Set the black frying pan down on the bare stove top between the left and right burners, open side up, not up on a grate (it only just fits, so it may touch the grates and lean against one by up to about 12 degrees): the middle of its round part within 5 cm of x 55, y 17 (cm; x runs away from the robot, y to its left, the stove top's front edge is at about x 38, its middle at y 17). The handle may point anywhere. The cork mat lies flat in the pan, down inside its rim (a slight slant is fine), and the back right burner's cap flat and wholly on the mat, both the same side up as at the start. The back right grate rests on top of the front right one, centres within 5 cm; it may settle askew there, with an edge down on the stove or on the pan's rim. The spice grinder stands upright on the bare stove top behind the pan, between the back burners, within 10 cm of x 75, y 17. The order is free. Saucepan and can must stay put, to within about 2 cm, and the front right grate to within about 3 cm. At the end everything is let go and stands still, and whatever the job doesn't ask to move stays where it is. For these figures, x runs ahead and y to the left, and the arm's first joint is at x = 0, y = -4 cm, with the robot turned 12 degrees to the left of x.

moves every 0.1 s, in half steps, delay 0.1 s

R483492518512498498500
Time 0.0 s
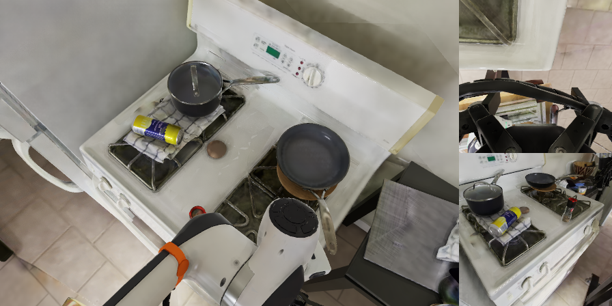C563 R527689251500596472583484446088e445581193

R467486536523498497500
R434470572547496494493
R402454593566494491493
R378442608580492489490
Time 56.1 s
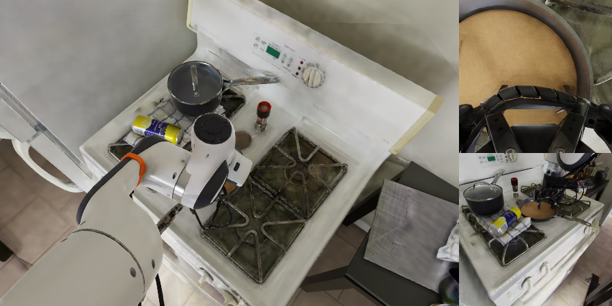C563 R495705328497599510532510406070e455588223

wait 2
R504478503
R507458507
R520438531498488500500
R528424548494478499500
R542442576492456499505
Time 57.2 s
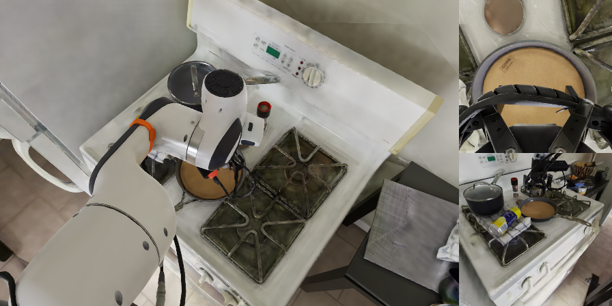C563 R504693344500600507557506418077e459595232

R559518611488436500500
R554524602490444501500
R550534594492452501500
R534540571496466501500
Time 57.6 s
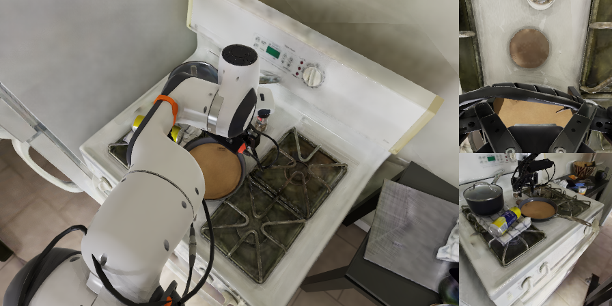C563 R512697358501600501578500437081e467609247

R523544552497478504500
R510528532497486504500
R502508516497490504500
R497492508498492502500
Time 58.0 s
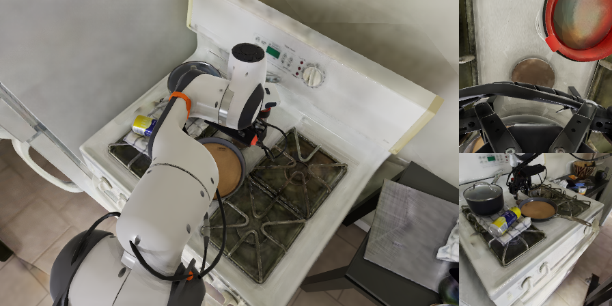C563 R517704365501600501583499444081e470621255

R494484503498492502500
R492484501498492502500
R490488499497492504500
R492492499498494502500
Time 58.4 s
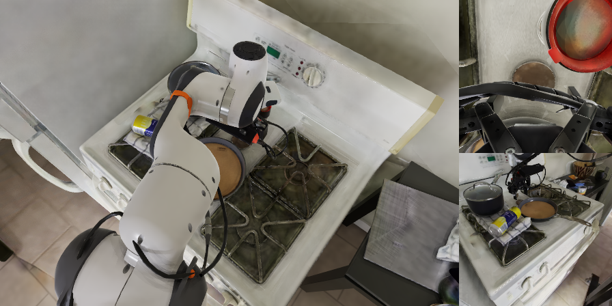C563 R517703366501600500584499445081e471622255

R496498499
hold
hold
hold
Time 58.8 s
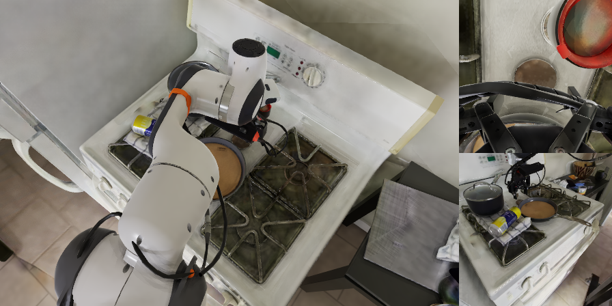C563 R516703366501600500585499447081e470623256

hold
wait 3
R500518500
R500538500
R500550500
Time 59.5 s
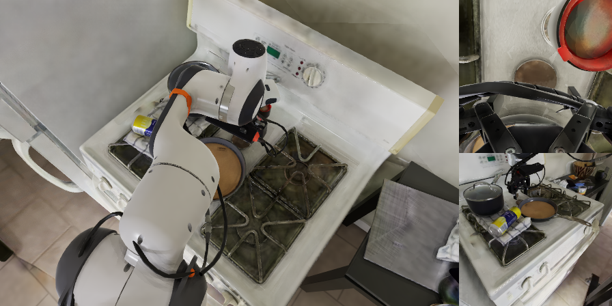C563 R516704366500600499585499447081e471623256

R500554500
R502548502
R502540502
R502524500
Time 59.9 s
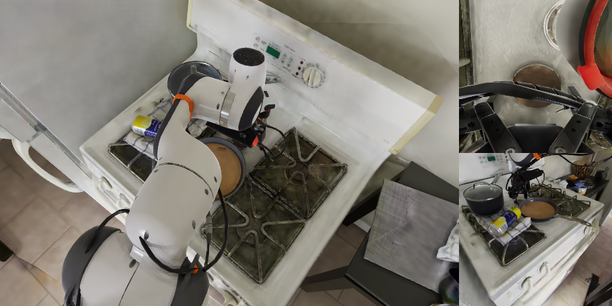C563 R516710366499600498585500448081e471625257

R504512501
R504506501
R504504501
R504504501504500499460
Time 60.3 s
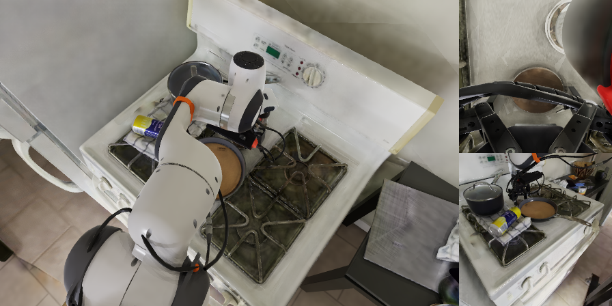C563 R515712366499600498585500448081e471626257

R504504501504500499460
R503502496502500498460
R503502492500502500460
R501506490500502500460
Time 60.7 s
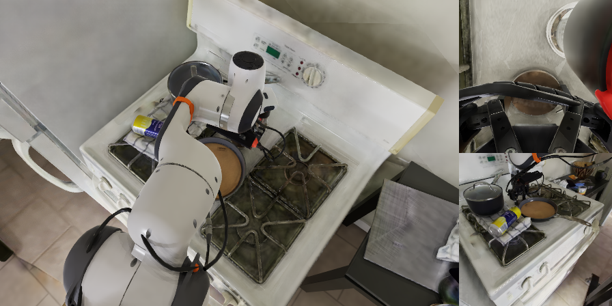C563 R516712367500600500585500448063e471626257

R501506490498502500460
R501506490498502500460
R499506492
R499506492
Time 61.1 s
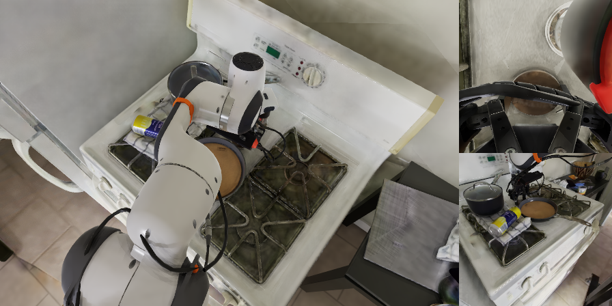C563 R516712367500600501585500448063e471625257

R499506494
R499506494
R499486494
R499466494
R499434494
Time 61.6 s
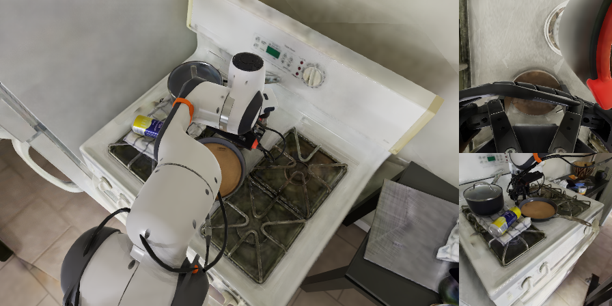C563 R516712367500600501585500447063e471624256

R498404498
R495394503
R495396509
R492422511
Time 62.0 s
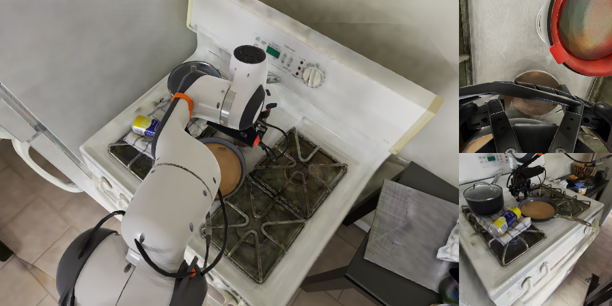C563 R517705365501600499585499447063e471623256

R492448513
R492466515
R492474515
R492474515
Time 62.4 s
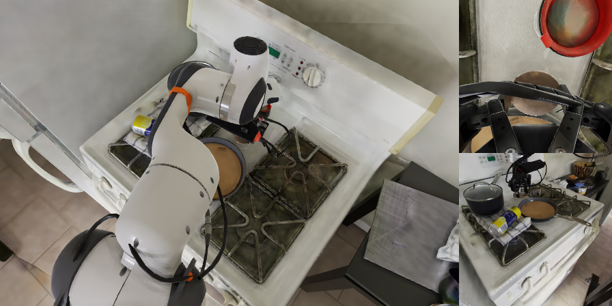C563 R517700364501600499585498447063e470621255

R492474517
R492474517
R496478518
R498486514
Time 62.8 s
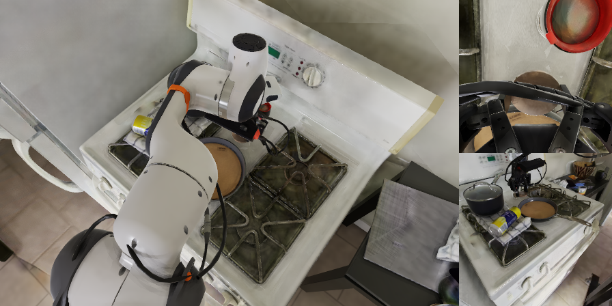C563 R516698364501600498585498447063e470621255

R501496510
R501502508
R499506504
R498504502
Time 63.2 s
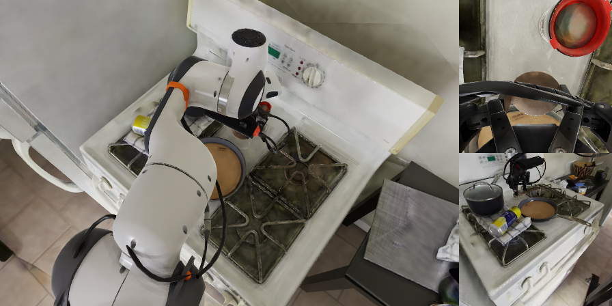C563 R516697366501600499585499447063e470622256

hold
hold
R500496500
hold
hold
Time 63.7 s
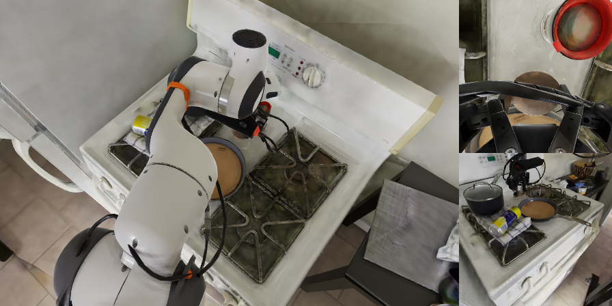C563 R516697366500600500585499447063e470622256

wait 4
R485498480
R469498461
R447498432
R430494407
R414492379
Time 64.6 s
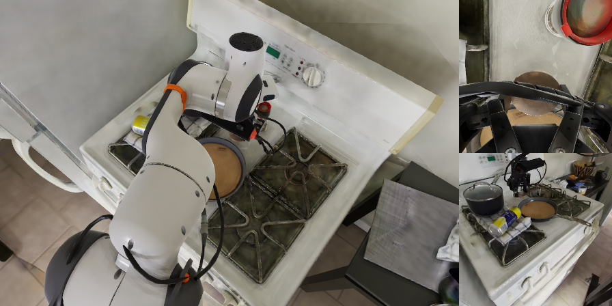C563 R512698364499600500585500447063e469617253

R401490357
R405502356
R413514359
R435530384
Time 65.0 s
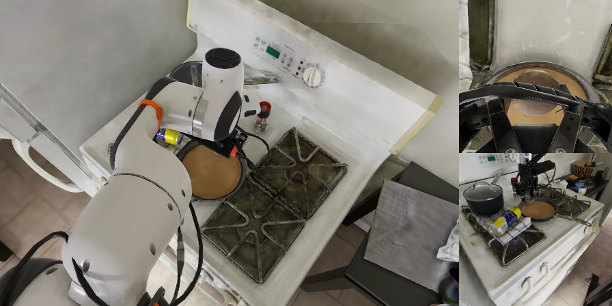C563 R500697351499600499585500448063e463602242

R454544409
R474546440
R487542462
R495526477
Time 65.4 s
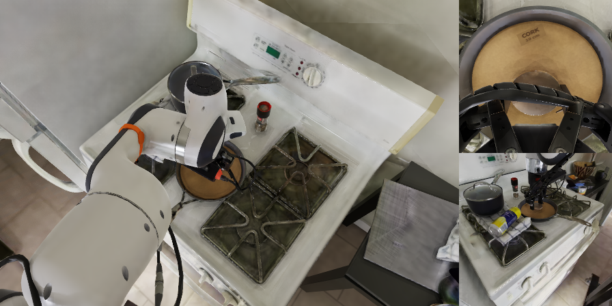C563 R493702340499600498585500448063e459595234

R500512486
R501502490504500499519
R501500490504500499519
R501500490504500499519
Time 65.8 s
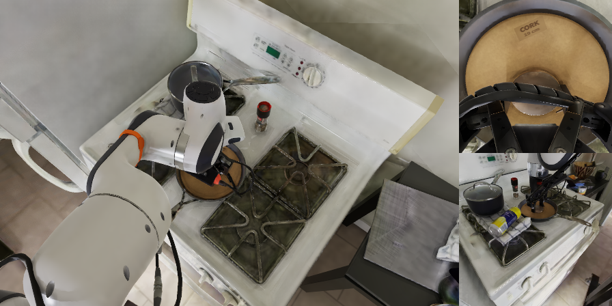C563 R492705338499600498585500447063e458595234

R501500490504500499513
R500500488
R499500490
R499500494
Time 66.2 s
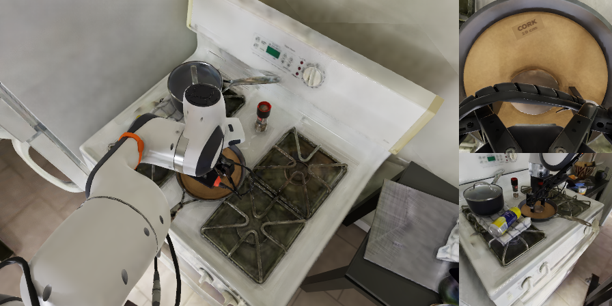C563 R492705338500600500585500447082e458594233

hold
hold
hold
hold
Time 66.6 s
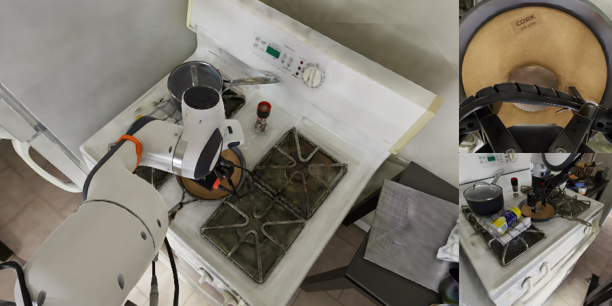C563 R492705337500600500585500447082e458593232

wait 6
R501500504
R501500504
R501500504
R501500504
R501500504
hold
hold
hold
hold
hold
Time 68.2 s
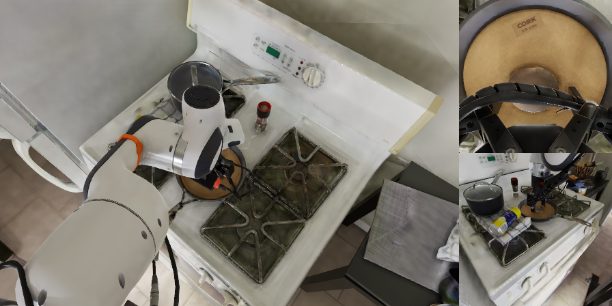C563 R492705337500600500585500447082e458594232

hold
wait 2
R500476498
R498452498
R529422496500498500500
